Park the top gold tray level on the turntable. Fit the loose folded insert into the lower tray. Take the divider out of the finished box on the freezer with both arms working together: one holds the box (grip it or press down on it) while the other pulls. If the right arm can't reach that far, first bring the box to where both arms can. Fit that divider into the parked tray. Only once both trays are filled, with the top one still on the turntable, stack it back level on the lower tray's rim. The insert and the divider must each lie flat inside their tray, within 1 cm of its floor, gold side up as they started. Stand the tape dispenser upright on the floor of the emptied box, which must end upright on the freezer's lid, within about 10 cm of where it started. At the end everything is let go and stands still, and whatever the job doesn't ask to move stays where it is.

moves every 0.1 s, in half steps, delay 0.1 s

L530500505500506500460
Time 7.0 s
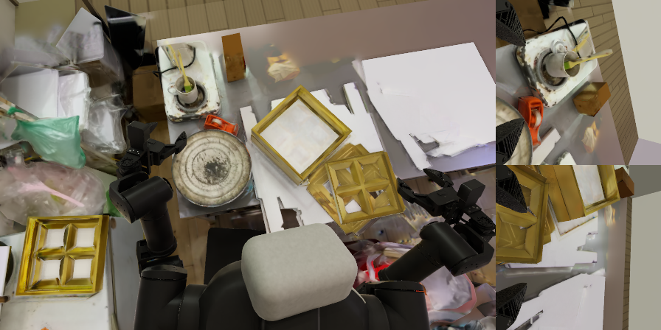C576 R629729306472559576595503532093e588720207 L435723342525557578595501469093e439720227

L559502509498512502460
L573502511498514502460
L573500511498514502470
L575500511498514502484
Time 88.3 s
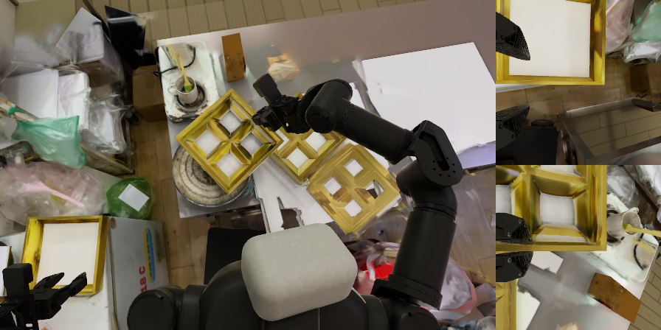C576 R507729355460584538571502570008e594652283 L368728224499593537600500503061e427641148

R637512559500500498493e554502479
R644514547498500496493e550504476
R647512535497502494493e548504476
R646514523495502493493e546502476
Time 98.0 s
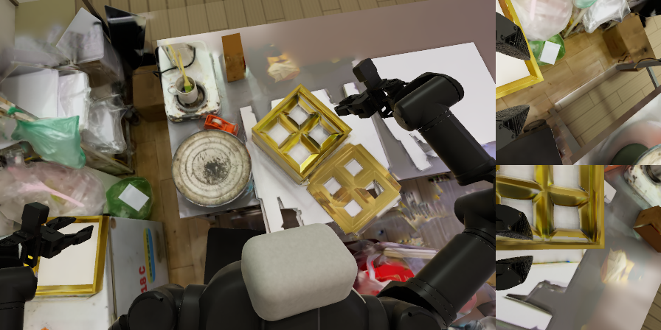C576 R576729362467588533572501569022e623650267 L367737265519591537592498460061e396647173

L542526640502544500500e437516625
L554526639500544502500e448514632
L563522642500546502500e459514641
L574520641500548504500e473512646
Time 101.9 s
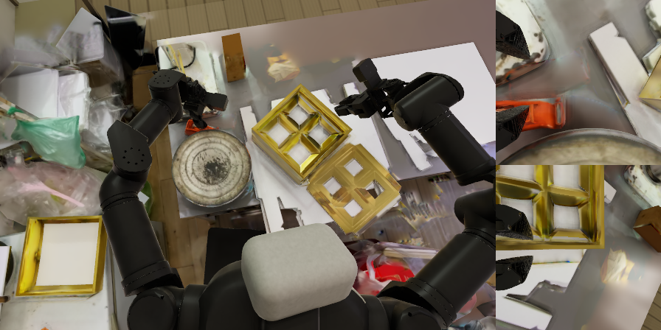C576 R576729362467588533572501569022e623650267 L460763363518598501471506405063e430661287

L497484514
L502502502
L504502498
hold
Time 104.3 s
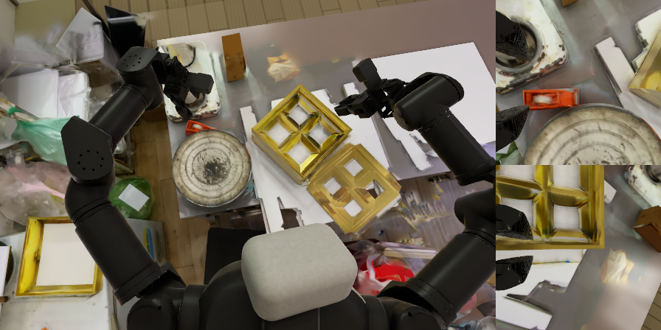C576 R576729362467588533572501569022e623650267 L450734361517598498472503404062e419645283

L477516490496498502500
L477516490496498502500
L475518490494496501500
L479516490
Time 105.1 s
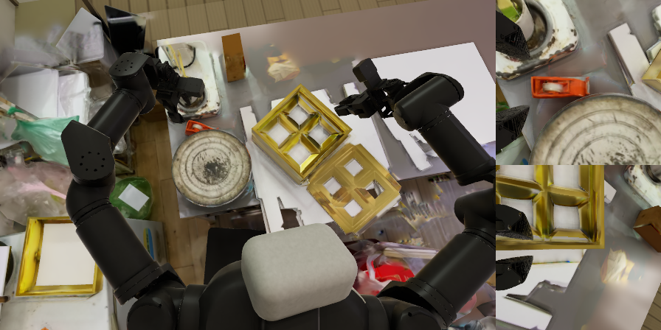C576 R576729362467588533572501569022e623650267 L443739358516598493475497403062e418648282

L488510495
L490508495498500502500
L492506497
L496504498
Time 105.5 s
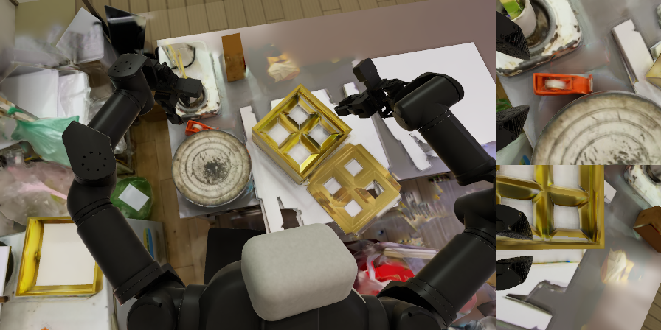C576 R576729362467588533572501569022e623650267 L441741357516598492476496403062e418649282

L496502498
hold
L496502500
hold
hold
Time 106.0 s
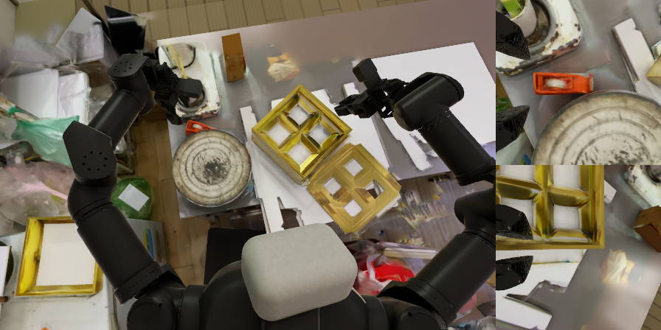C576 R576729362467588533572501569022e623650267 L441741357516598492476496403062e418649282

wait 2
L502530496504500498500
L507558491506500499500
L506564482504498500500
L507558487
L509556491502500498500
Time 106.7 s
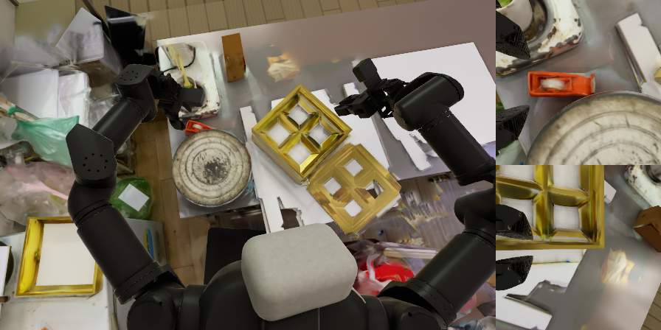C576 R576729362467588533572500569022e623650267 L442750356516599496476500403062e417652281

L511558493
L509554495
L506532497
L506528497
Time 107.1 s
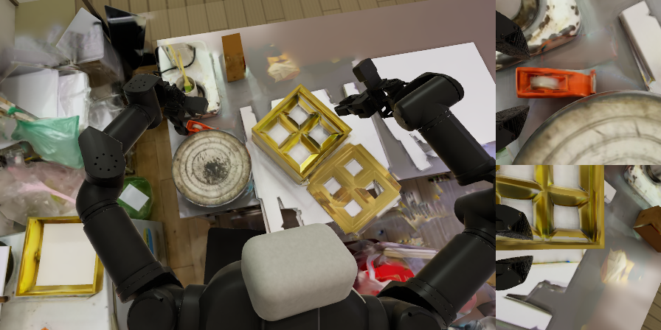C576 R576729362467588533572500569022e623650267 L443761355517599496476500403062e419657282

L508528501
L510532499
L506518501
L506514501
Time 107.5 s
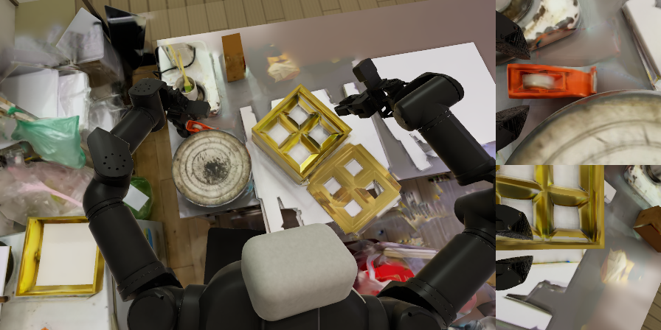C576 R576729362467588533572500569022e623650267 L444766354516599496476500403062e421660283

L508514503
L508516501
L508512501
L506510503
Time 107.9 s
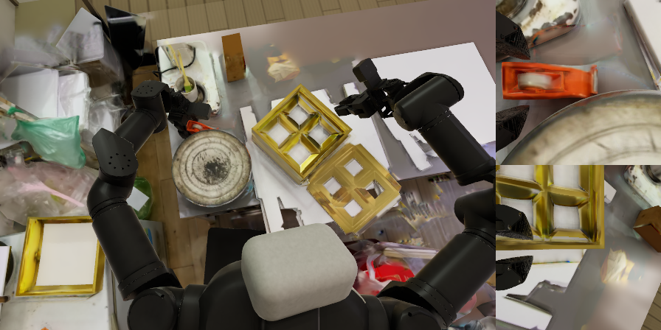C576 R576729362467588533572500569022e623650267 L444769354516599496476500403062e422662283

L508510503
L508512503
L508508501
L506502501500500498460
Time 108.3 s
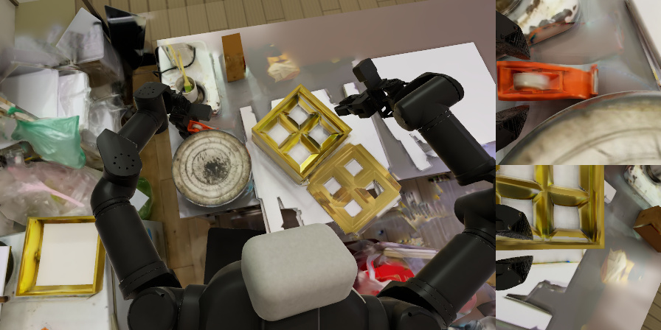C576 R576729362467588533572500569022e623650267 L445772354516599496476500403062e424664283

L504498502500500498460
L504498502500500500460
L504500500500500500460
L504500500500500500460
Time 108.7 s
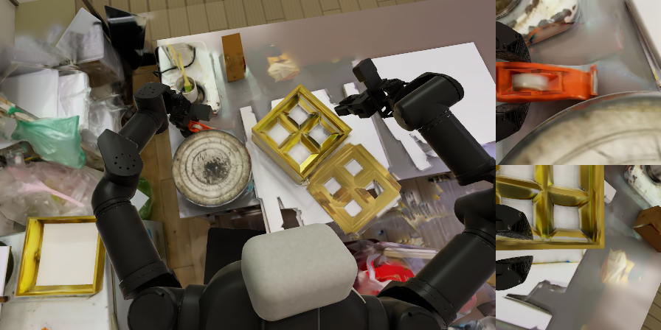C576 R576729362467588533572500569022e623650267 L445772354516599496476500403047e424664283

L504500500500500498460
L504500500
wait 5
L521486510
L540474522
L547460530
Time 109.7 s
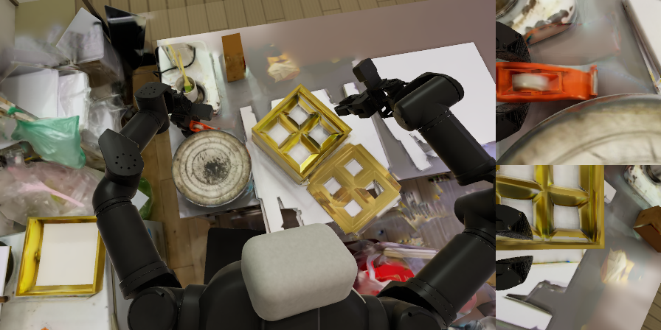C576 R576729362467588533572500569022e623650267 L448771355517598495476500403047e425664284

L541454534
L514422527
L494392520
L478372520
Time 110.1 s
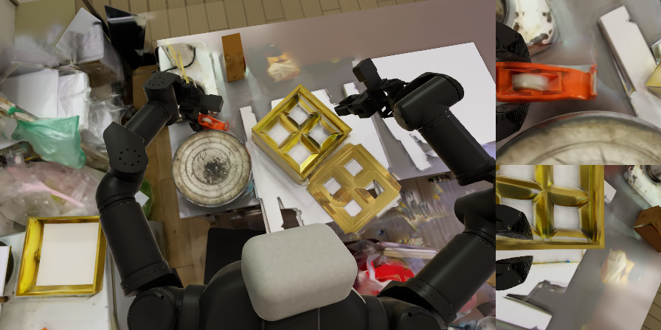C576 R576729362467588533572500569022e623650267 L455760358517598495475499403047e427659286

L475374514
L475374512
L475374512
L483420511
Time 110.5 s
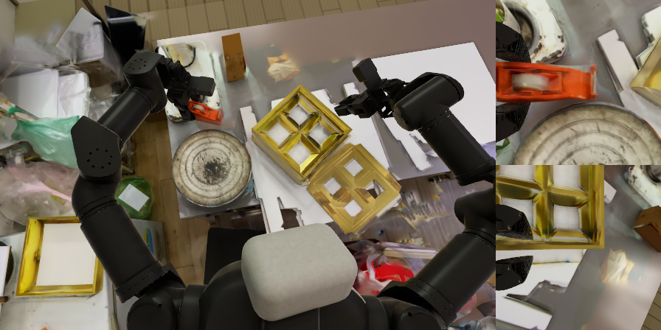C576 R576729362467588533572500569022e623650267 L451737360517598495475499403047e421647284

L493466509
L496496500
L494498499
L494498501
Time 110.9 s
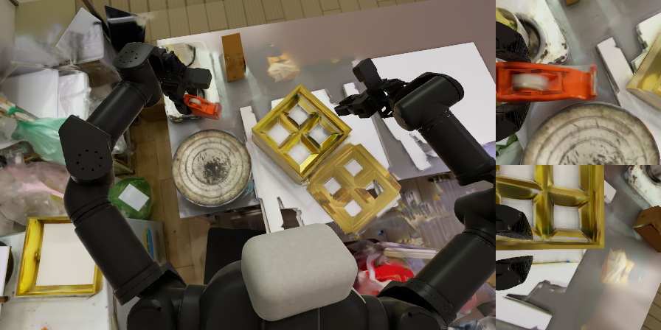C576 R576729362467588533572500569022e623650267 L450730361517598496476500403047e419643283

L492496501
L494498501
L496498502
hold
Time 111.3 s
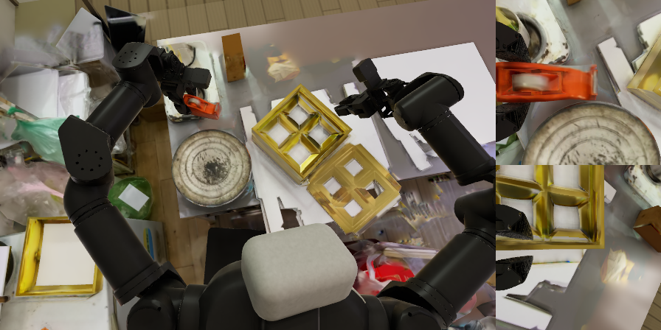C576 R576729362467588533572500569022e623650267 L450730361517598496476500403047e419643283

hold
L494500499e496498498
L476502496500494500490e485500491
L455504492500486498490e470502481
L431506488500478496490e455506470
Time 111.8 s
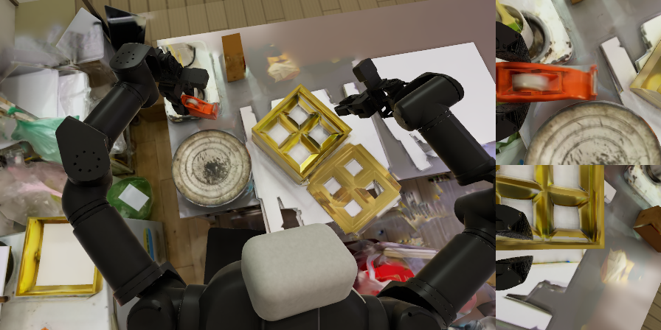C576 R576729362467588533572500569022e623650267 L446730360517598496479500402047e417643281

L411508480500472496490e443508459
L394512468501466494490e434510448
L379516457501462494490e428510435
L367516444501456494490e425512423
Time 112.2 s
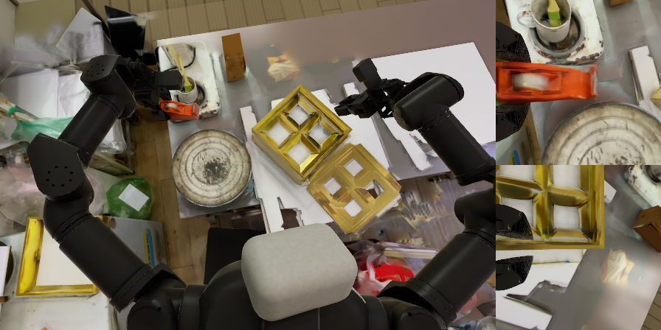C576 R576729362467588533572500569022e623650267 L427732356520598500500500400047e406645272

L358514431501452494490e424514409
L351514416501450494490e427516397
L350516402501448494490e434518386
L350518384500446496490e441518374
